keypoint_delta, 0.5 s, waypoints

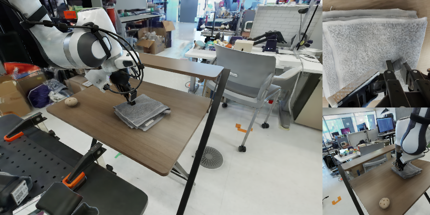R -134 356 561, 18 97 14, -66 2 75, 18. Camera 393, -1 57 82, 100 2 0

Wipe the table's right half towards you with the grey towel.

R502510505489500518512499492
